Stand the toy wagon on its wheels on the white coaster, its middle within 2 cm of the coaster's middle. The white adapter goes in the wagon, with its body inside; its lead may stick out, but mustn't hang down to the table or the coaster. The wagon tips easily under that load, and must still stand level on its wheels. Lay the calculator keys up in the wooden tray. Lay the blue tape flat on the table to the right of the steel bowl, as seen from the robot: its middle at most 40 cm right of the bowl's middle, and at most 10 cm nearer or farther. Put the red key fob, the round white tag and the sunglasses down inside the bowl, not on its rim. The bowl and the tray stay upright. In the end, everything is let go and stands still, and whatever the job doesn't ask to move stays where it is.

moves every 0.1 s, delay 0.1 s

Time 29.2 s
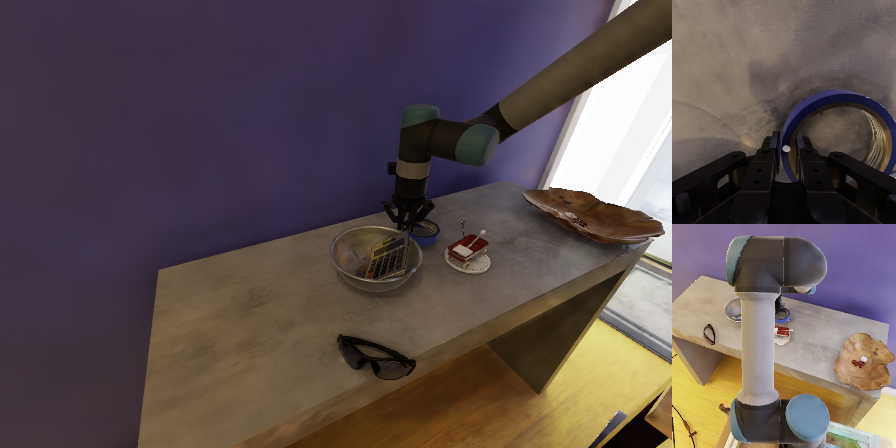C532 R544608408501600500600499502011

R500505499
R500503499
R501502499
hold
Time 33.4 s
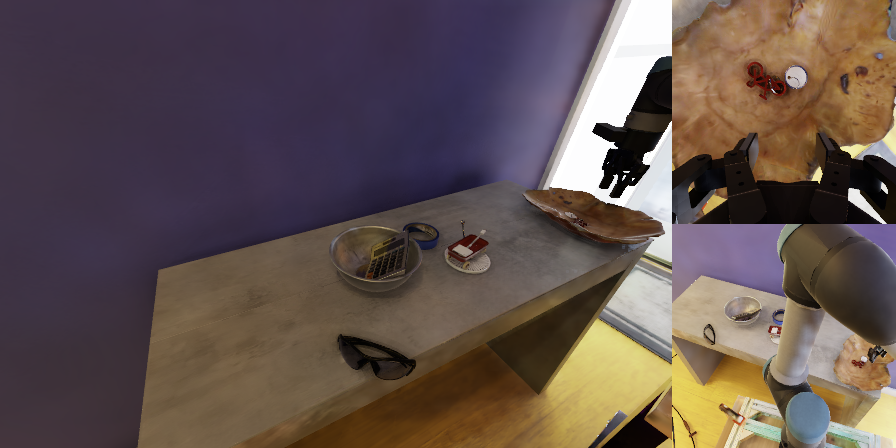C532 R684587424500600500528500596050

R499501500501497501500
R498503500500495501500
R491509497500484502500
R486515495500476503500
R478522492500464505495
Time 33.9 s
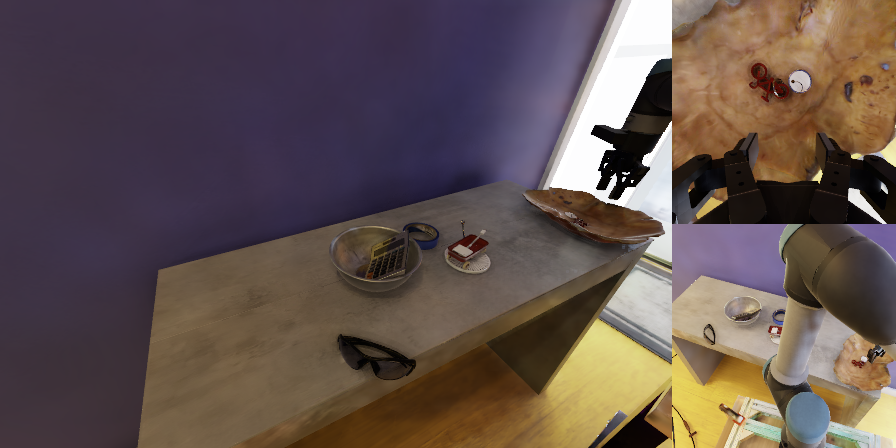C532 R682589424499600500516500599050

R475525491500459506495
R473526490500457506492
R475525490500459505500
R482524492499470504500
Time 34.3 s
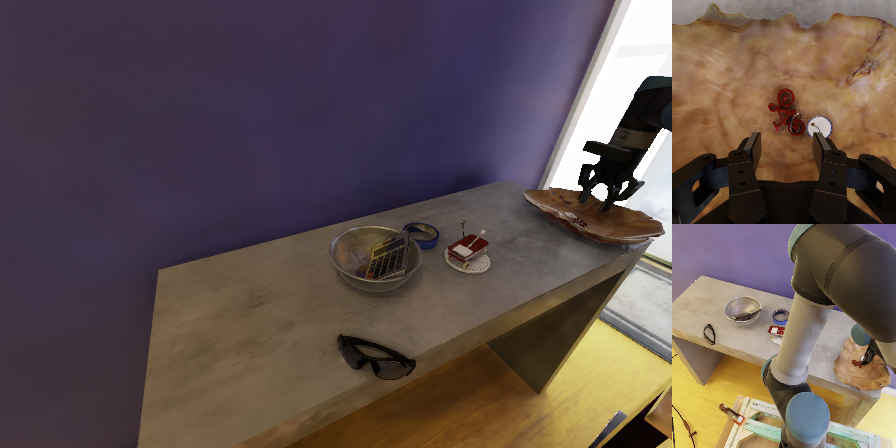C532 R673598421492600498466499594044

R487523494499480503500
R494520496500492501500
R496518497500497500500
R499512498
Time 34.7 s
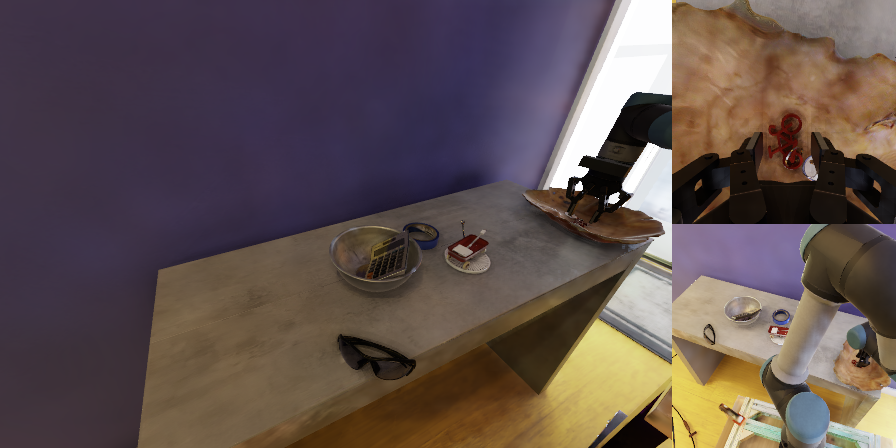C532 R669605420490599496445498584042

R499508498
R499503499
R499502499
hold
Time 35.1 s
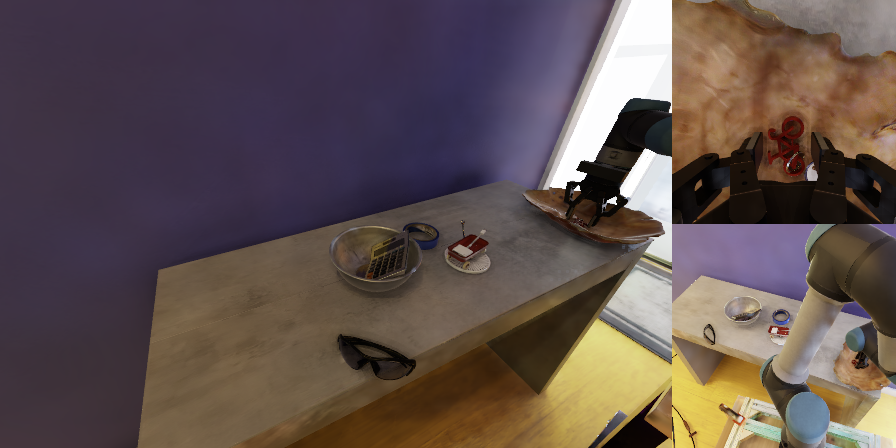C532 R669608420490599496445498584042

hold
hold
hold
R500501499
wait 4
R500501500500500500486
R500501500500500500486
R500501500500500500486
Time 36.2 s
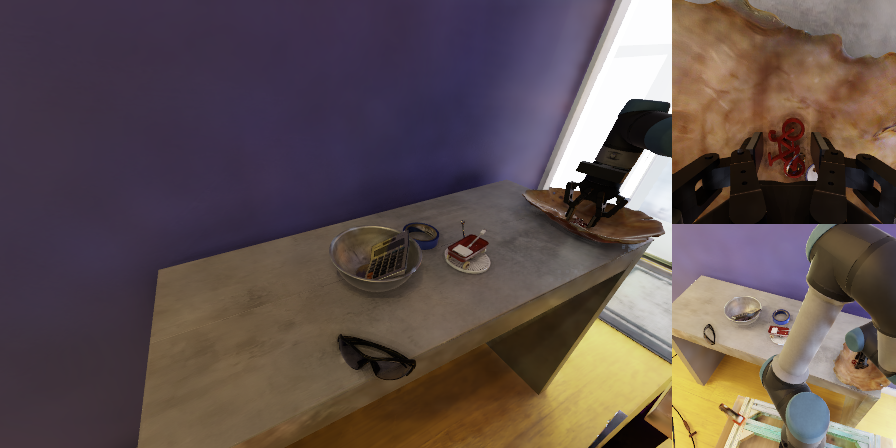C532 R669608420490599496445498584037

R500499499
R500499498
R500499498
R500497499
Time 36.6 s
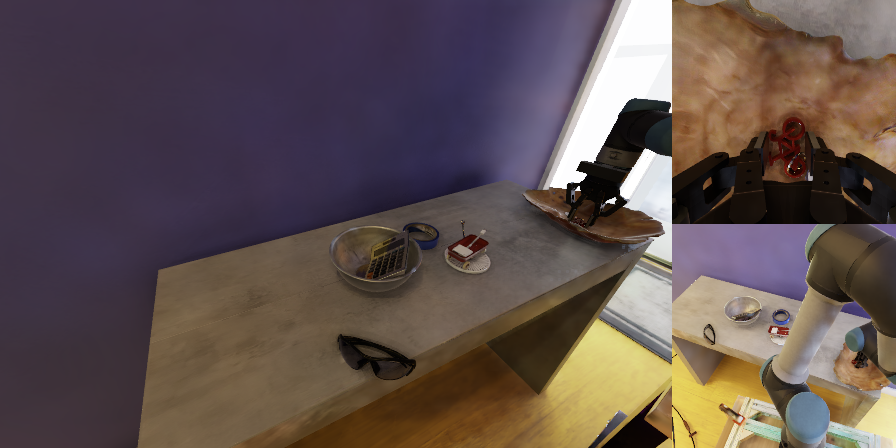C532 R669607419490599495445498584031

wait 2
R501497501
R501495501
R501488501
R500482501
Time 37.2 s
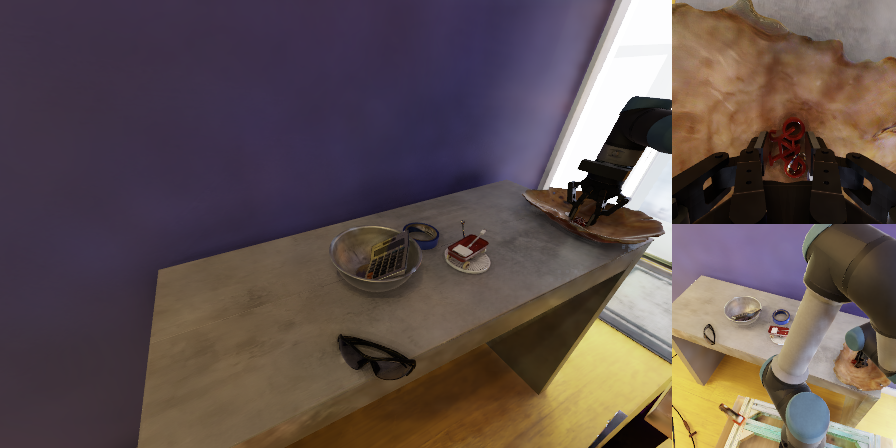C532 R669606419490599495445499584031

R501469502
R501461502
R496447502
R491440500
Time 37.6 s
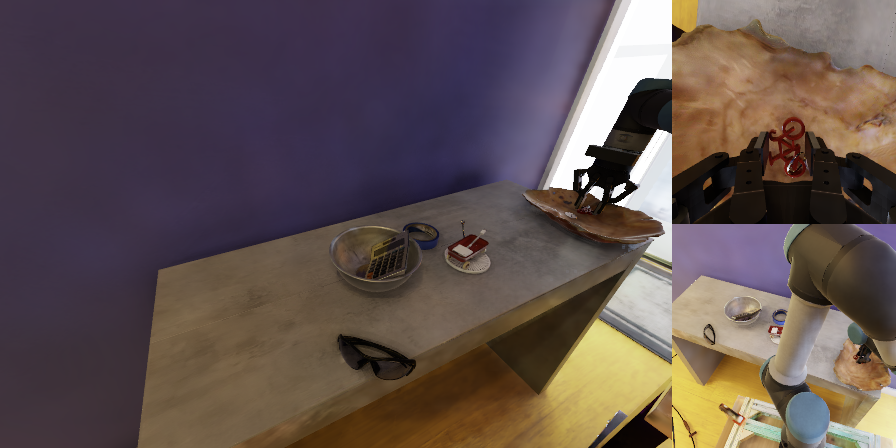C532 R669595418490599495445499584031

R470448494501504502490
R453462489500508503490
R436481484500511504490
R433491483499511504490
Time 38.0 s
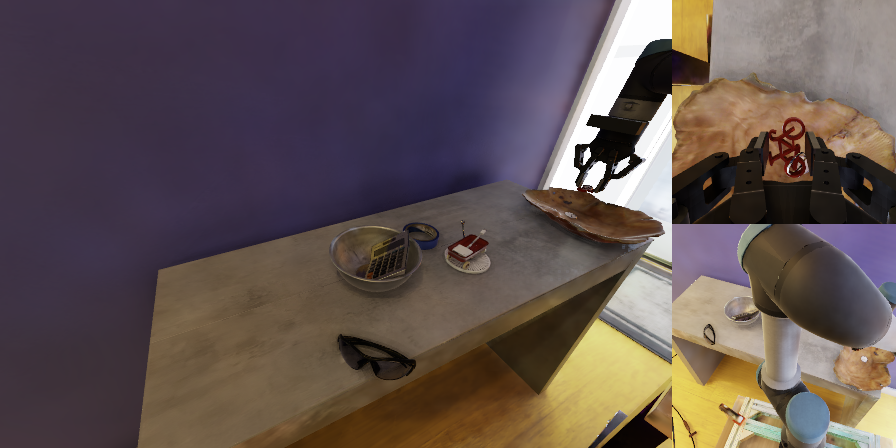C532 R657579415487599495450498587031

R431499482500510505490
R431499482499510505490
R431499481499510504490
R431499481499510504490
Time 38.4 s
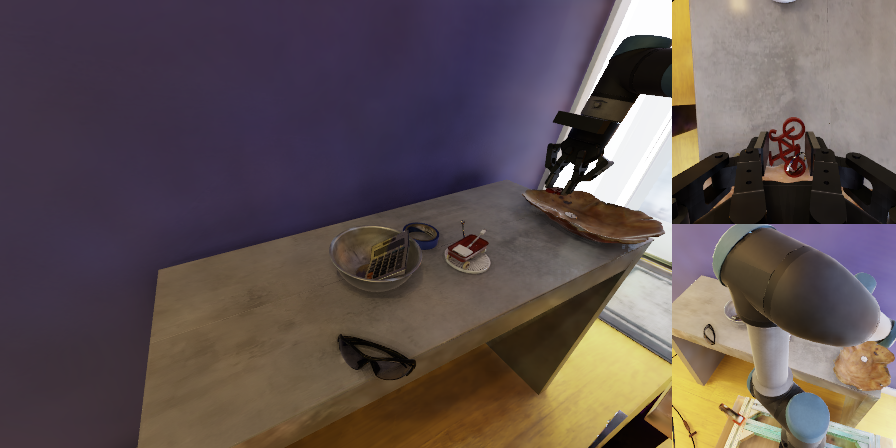C532 R632578409481598496463496593031

R431500481500510504490
R431500482500510505490
R431499482499511504490
R431499483499511504490
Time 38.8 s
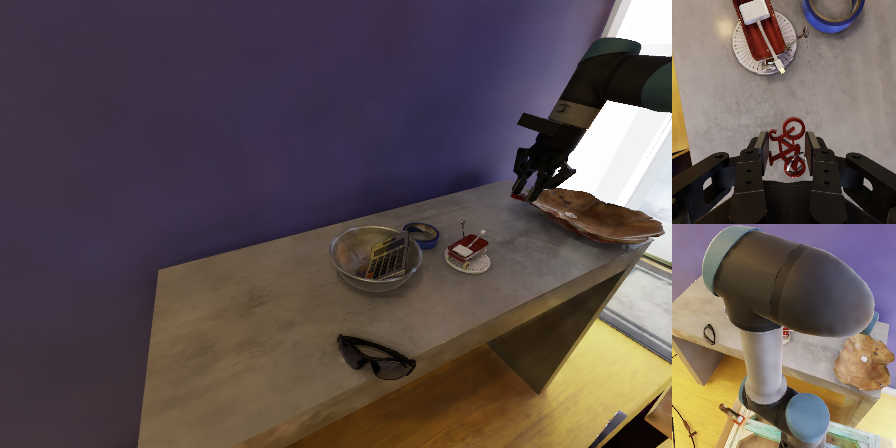C532 R607578401476597498475496597031

R431499482499510504490
R431499482499510505490
R430498482499510505490
R430499482499510505490
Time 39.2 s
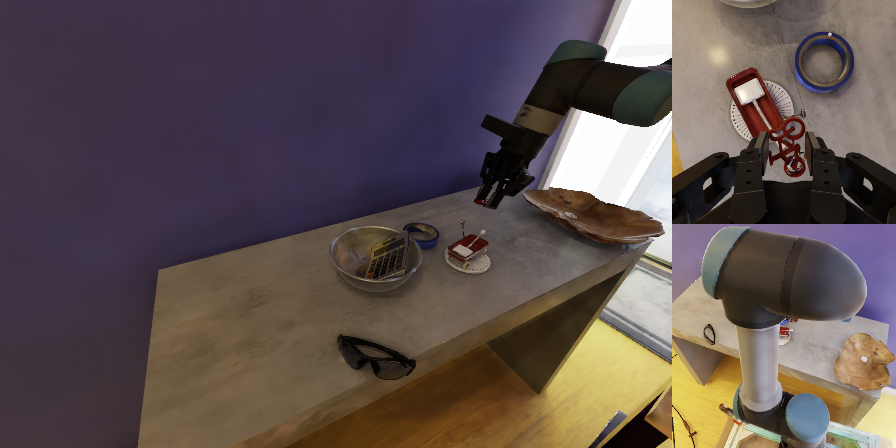C532 R582578395471596501489496599031

R430499481499510504490
R431500481499510504490
R430499482500511504490
R431500482500510505490
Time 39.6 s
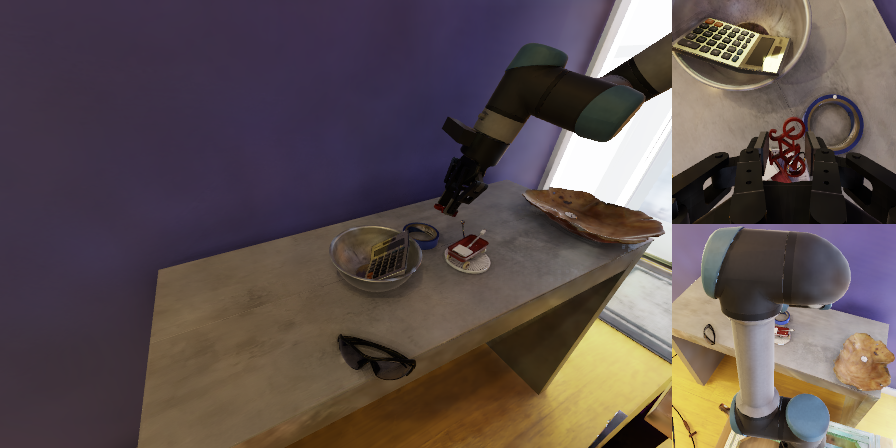C532 R557578388467594504502497600031

R431499482499510504490
R431499481499510504490
R433499482499510504490
R436500482500510504490
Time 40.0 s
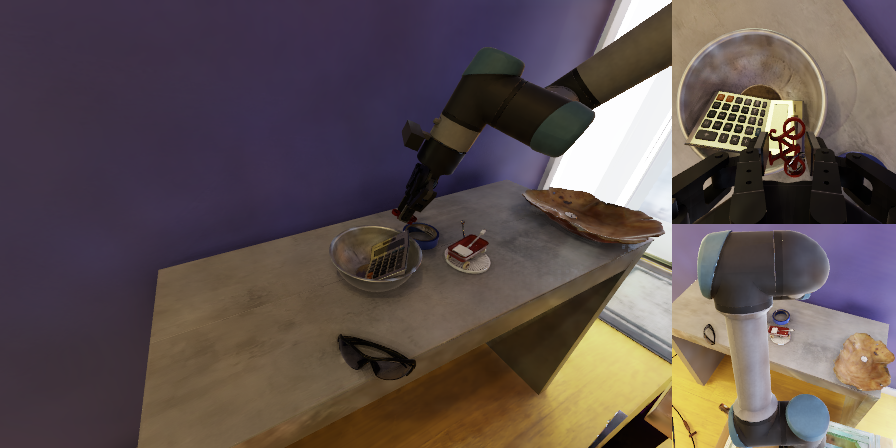C532 R532577381463592507515498599031

R447500486499508503490
R457500488500506503490
R474500493500504502490
R484500496
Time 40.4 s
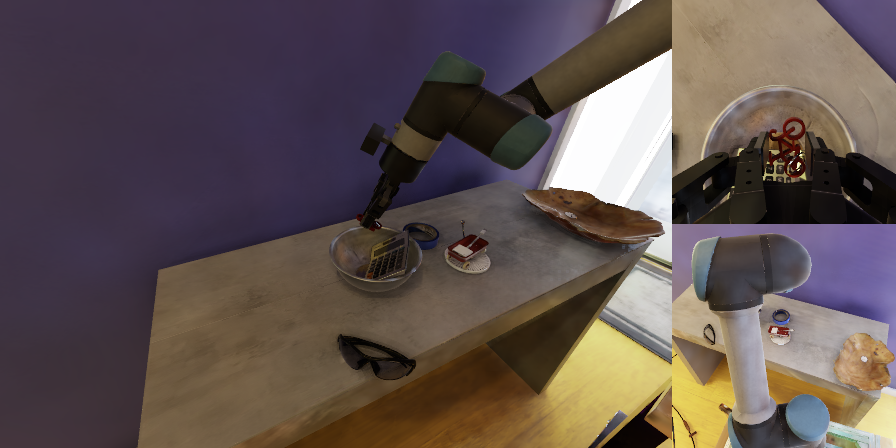C532 R514577376460591511525500597031

R493500499
R496500500
hold
hold
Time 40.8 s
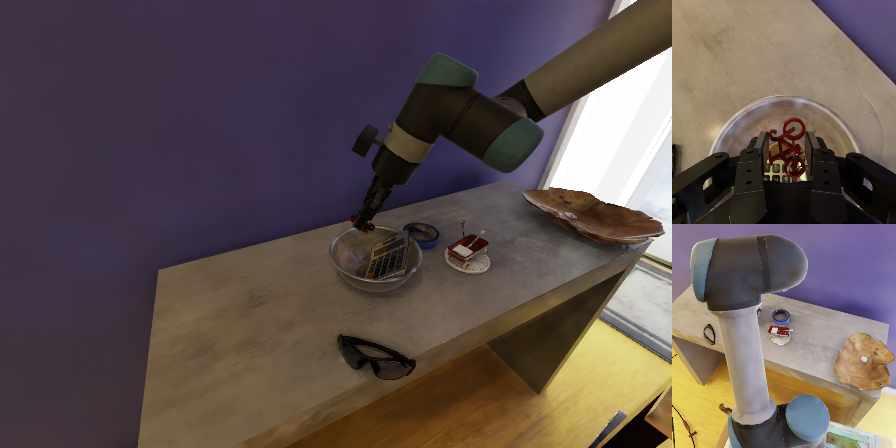C532 R511578375460591511526499597031

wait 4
R499503499
R498506500
R496519500
R495530501
R494540501
R494541501
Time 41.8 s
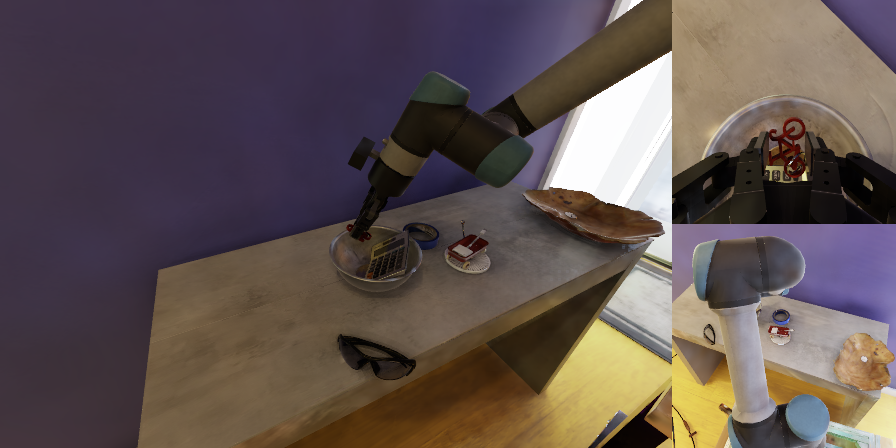C532 R510585375459591511526500597031

R494539501
R495536501
R496528501
R497521501
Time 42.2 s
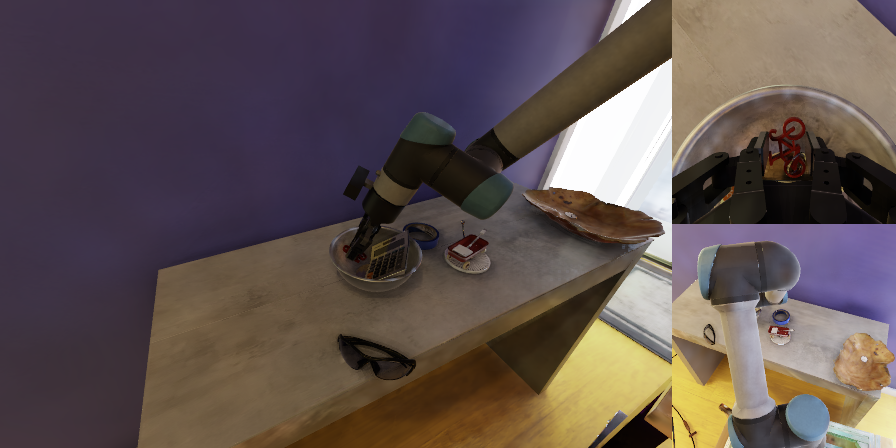C532 R508599376459591511526500597031

R498512501
R499508500
R499503500
hold
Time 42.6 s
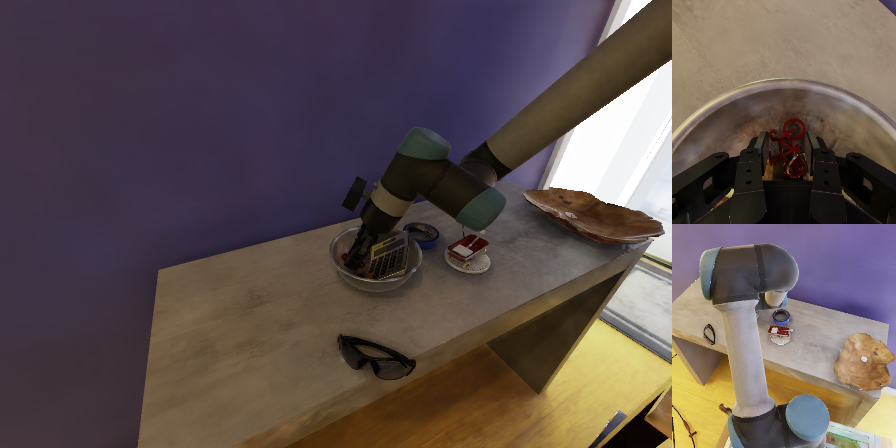C532 R507604376459591511526500597031

hold
hold
R500500500500500500514
R500500500500500500511
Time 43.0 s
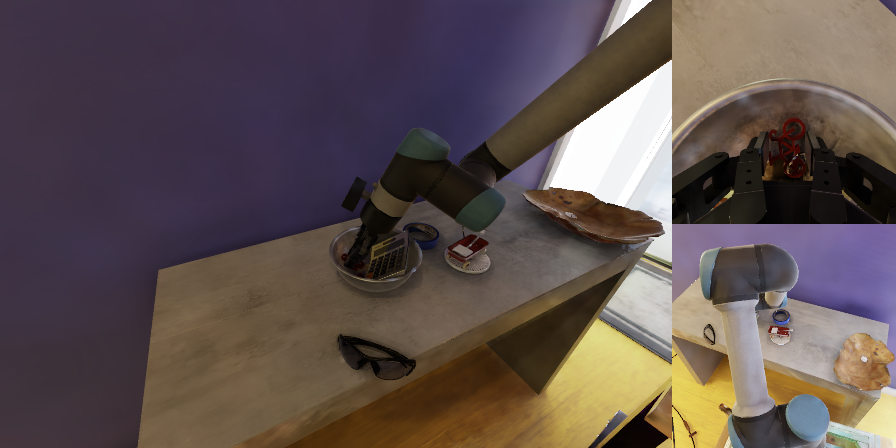C532 R507604376459591511526499597031

R500500500500500500511
hold
hold
hold
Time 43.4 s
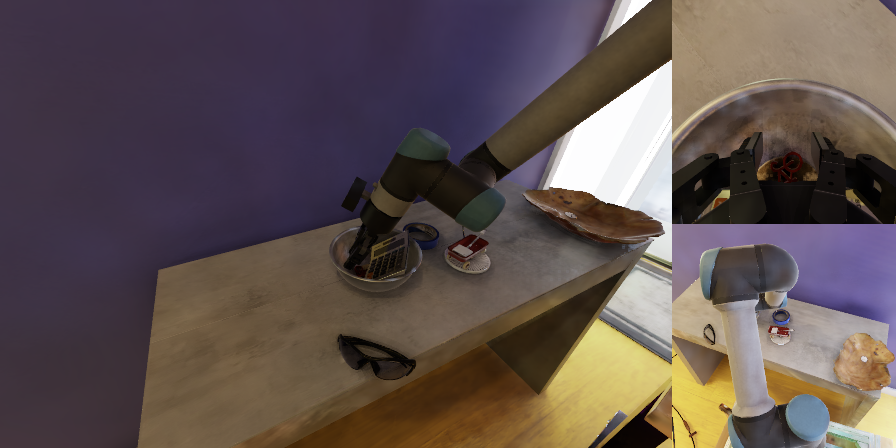C532 R507604376459591511526499597042

hold
hold
R501497500
R501493500
R503479499
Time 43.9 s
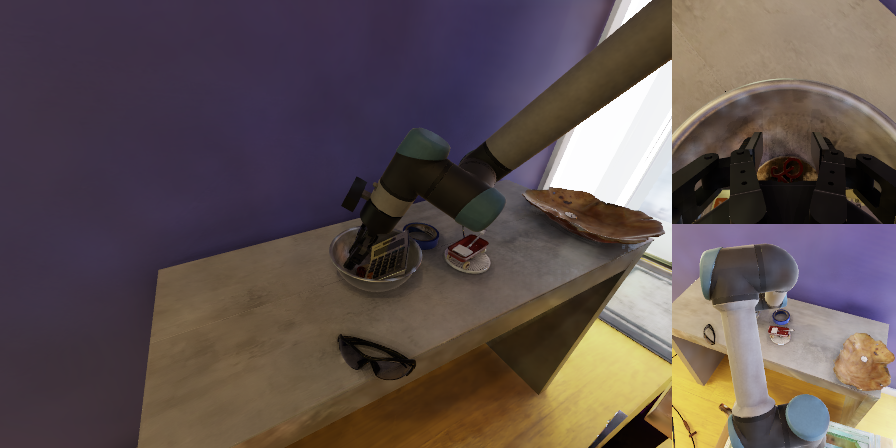C532 R507603376459591511526499597042

R505466499
R507451498
R508445498
R517446501
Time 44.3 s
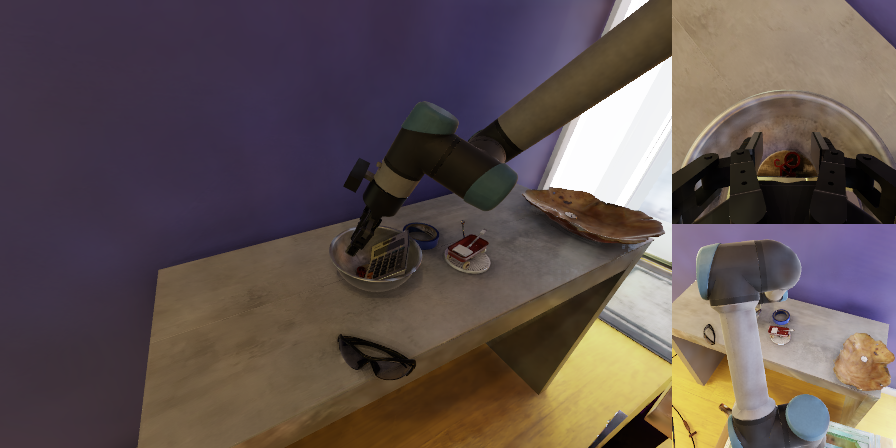C532 R508591375460591511526499597042

R525451505499500499500
R546473512499499497500
R560491518499499496500
R571504522499499495500
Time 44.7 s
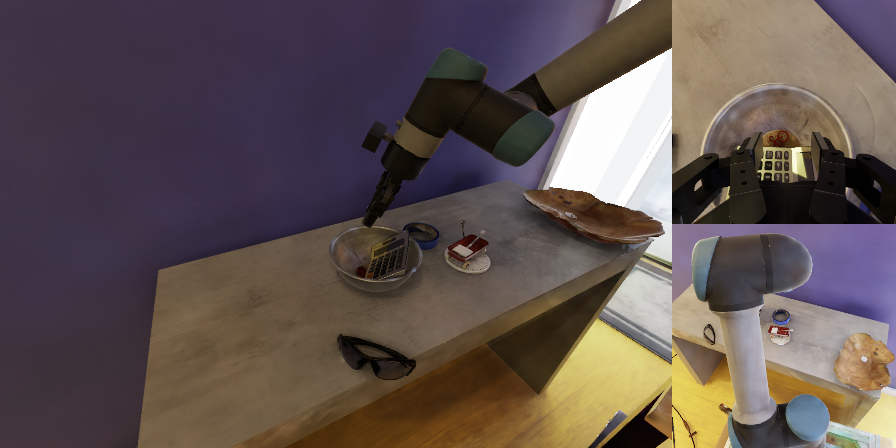C532 R520577378462592510526500597042

R571503522499499495500
R572503522499499495495
R572504522499499495495
R572504522499499495494
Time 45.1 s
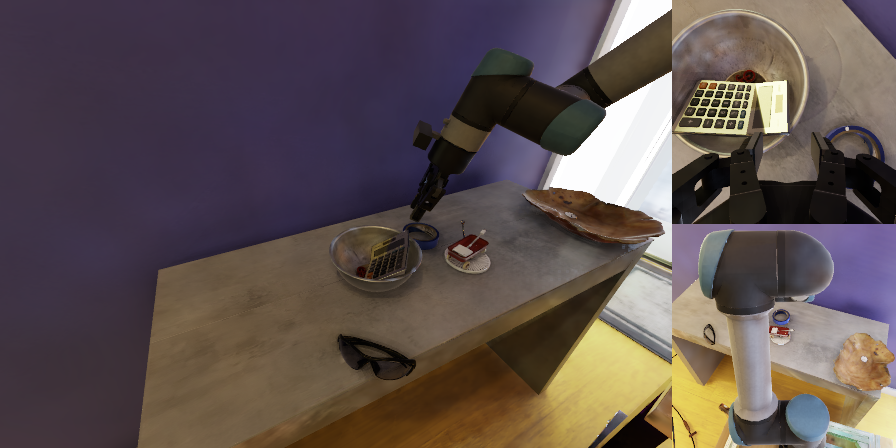C532 R546579386468594509524499597040

R572504521498498495500
R572504521498498495500
R572504521499499495500
R571504521499499495500
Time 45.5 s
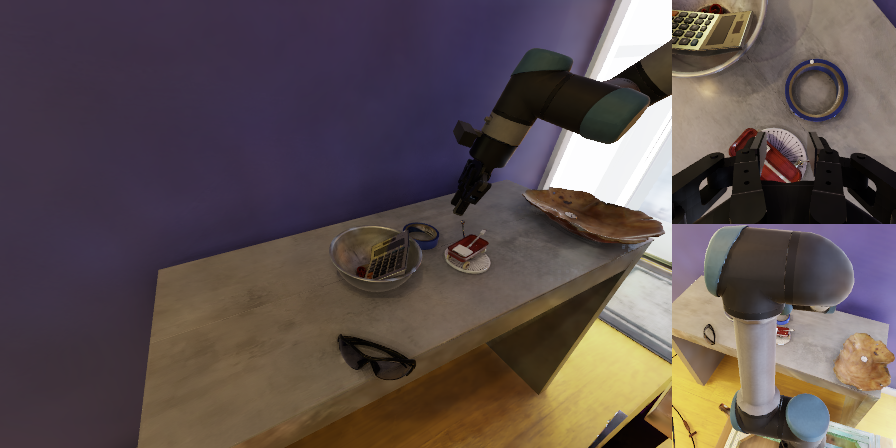C532 R572581394474596507522500597036

R572504520499499496500
R572504521499499495500
R572505520499499495500
R571505521499499495495
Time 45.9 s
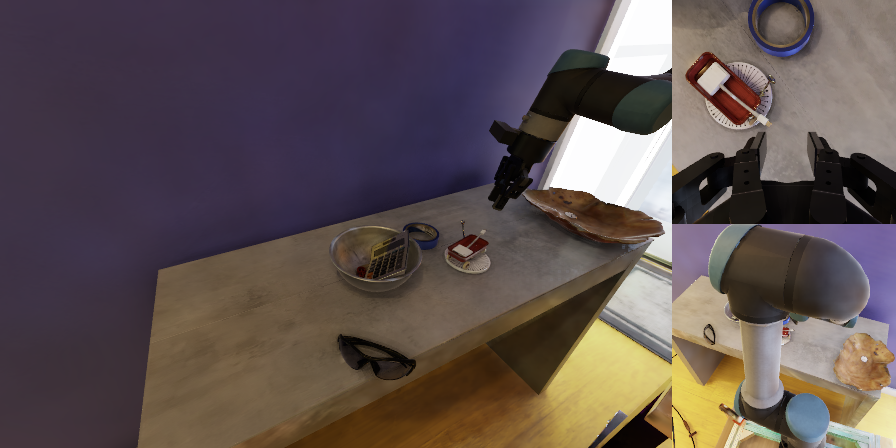C532 R598582402480598505521499598036

R572505520499499495495
R572505520499499495493
R572505520498499495500
R572505520498498495500
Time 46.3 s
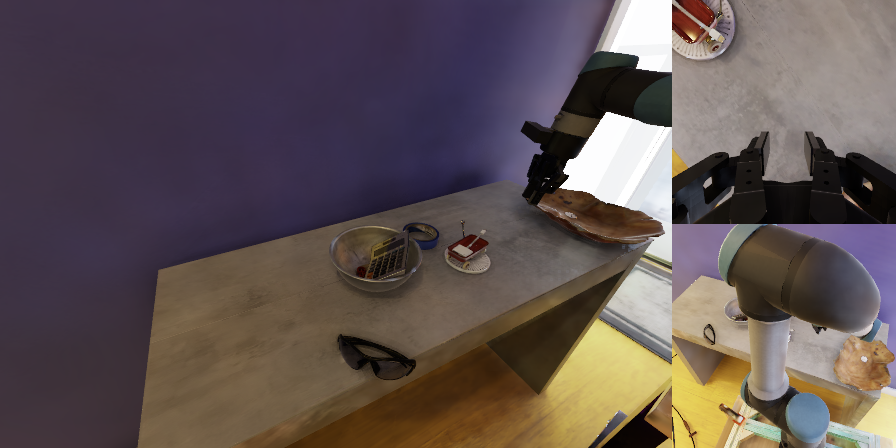C532 R624584410486599504520499598030

R572505520499498495500
R571505520499499495500
R571505520499499495500
R570505520499499495500
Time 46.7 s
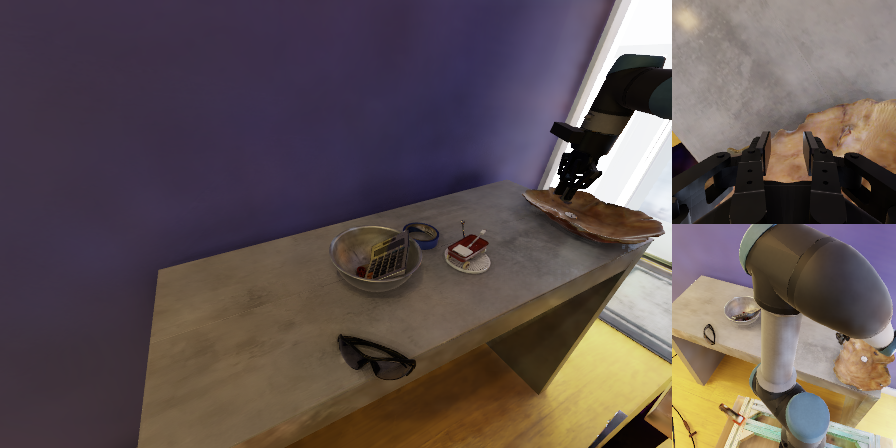C532 R650586418492600502518500598029

R569505520499499495500
R559504517499499496495
R549503515499499496495
R531502509500499498495
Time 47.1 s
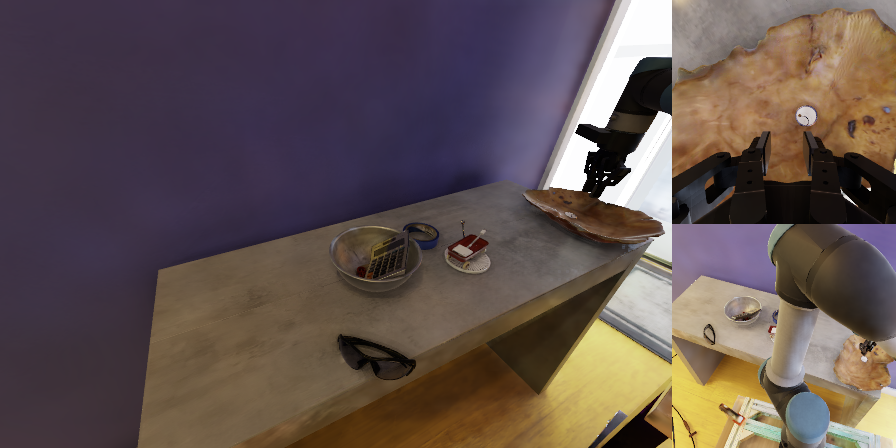C532 R673588425498600500517500599027

R519501506
R507500502
R503500500
hold
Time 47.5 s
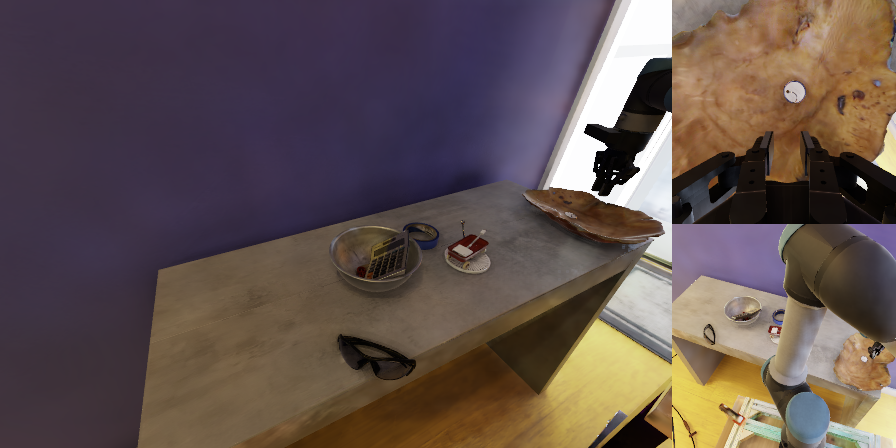C532 R680588427500600501516499599024

hold
R500501500499498499500
R500502499498496499500
R500506499496486497500
R500508499494478495500
R499513499492466493500
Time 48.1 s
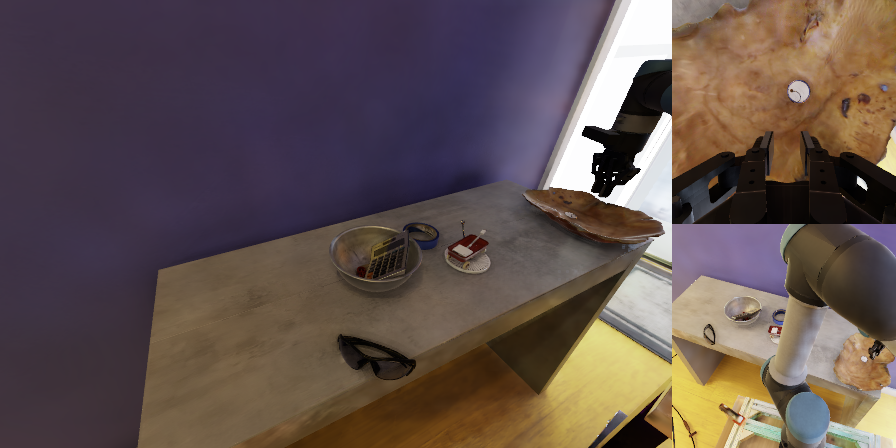C532 R680589427502600497506503600024

R499515499490461492500
R498517499489457491500
R498516499489458491500
R498516499490458491500
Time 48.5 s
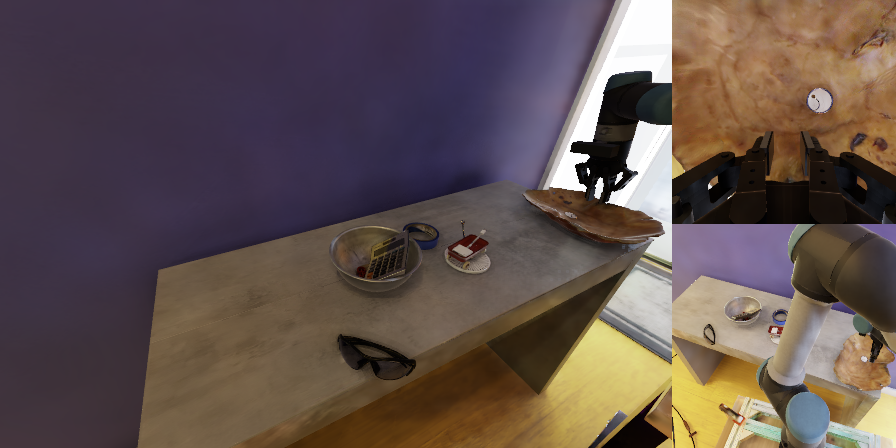C532 R679595426516598489459517590024

R499516500490459492500
R500515500491466493500
R500514499493473494500
R500516498496486497500
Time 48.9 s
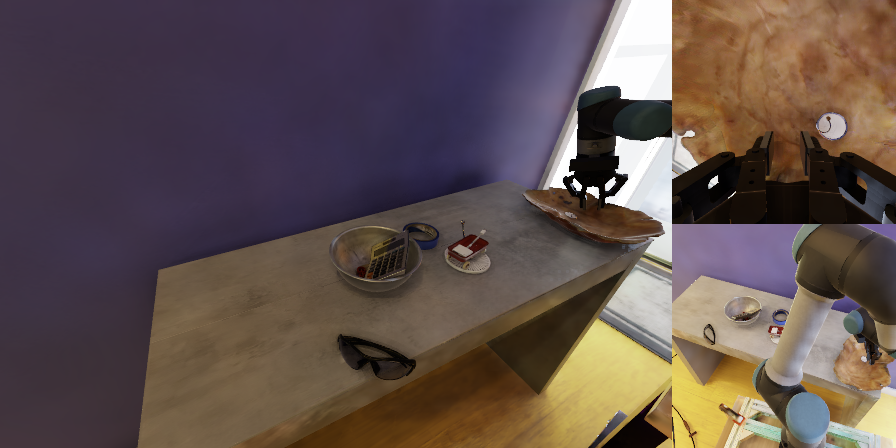C532 R679601426531594489425531558024

R500518498498494499500
R500515498
R499510499
R498505499
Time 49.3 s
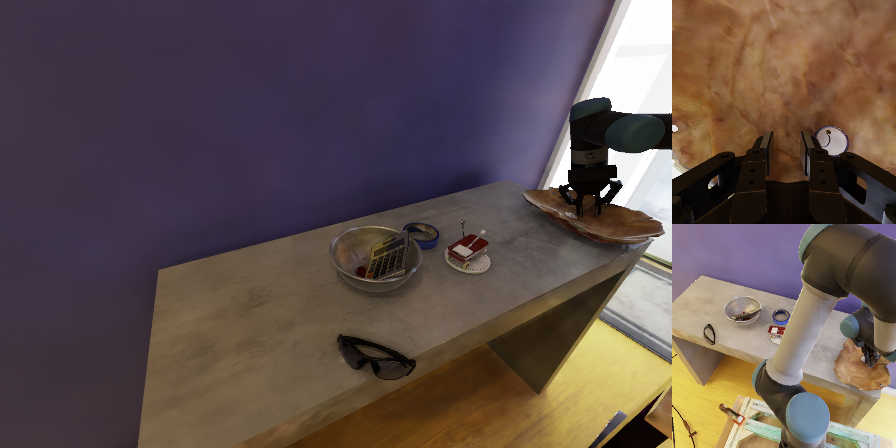C532 R679606426534594490421534551024

R498504499
R498502500500500501500
R498502500500500502500
R497501502500500504500
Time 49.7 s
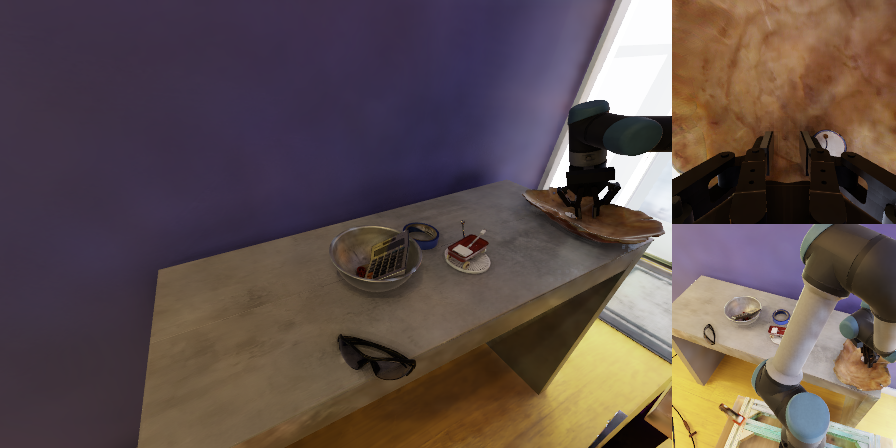C532 R679607426533594490421534551024

R495501503499500506500
R494500504499499508500
R493499505500499508500
R493498505502500506500
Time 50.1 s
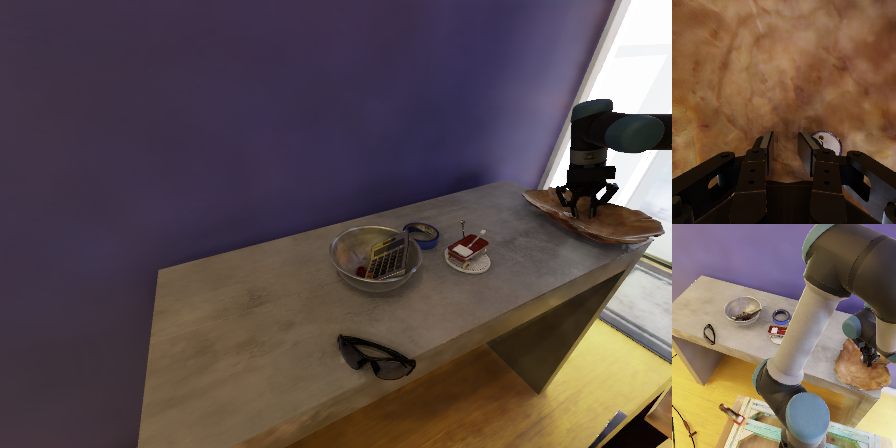C532 R677608427526596489418528550024

R493499505503500505500
R496498503503500503500
R498497501
R500492499
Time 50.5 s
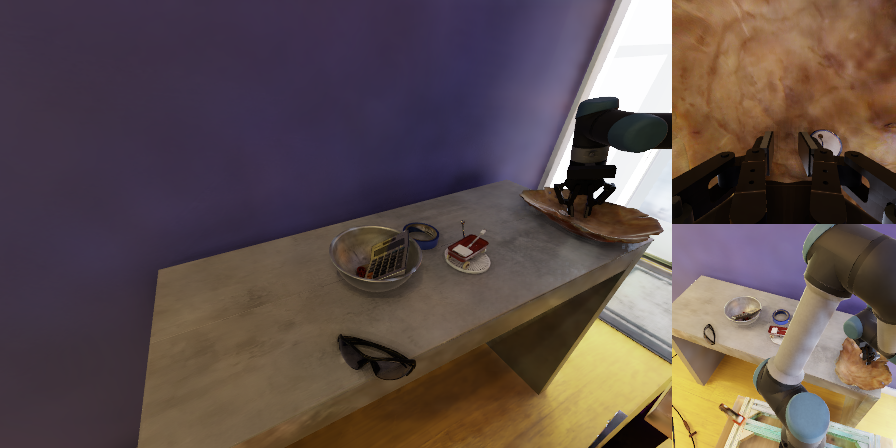C532 R675607429521597492417522551024

R500489499
R499490500502508502500
R498493501504515504500
R496496503506528506504
